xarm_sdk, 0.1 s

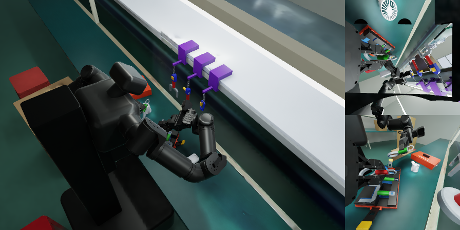R 222 5 123, -35 63 -69, 49 -51 -71, 18. L 203 159 167, 44 -86 -28, -28 -42 86, 18. Camera -234 -789 1292, 37 54 -76, 82 -57 -1
right.set_servo_cartesian([221.7, 5.4, 123.1, -134.3, -7.3, 36.2])
right.set_gripper_position(143)
left.set_servo_cartesian([203.4, 158.7, 167.4, 107.8, -25.0, 19.2])
left.set_gripper_position(142)

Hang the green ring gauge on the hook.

right.set_servo_cartesian([200.7, 35.9, 116.8, -135.3, -7.2, 36.8])
right.set_gripper_position(0)
left.set_servo_cartesian([234.9, 170.2, 193.7, 104.9, -44.3, 14.3])
left.set_gripper_position(0)
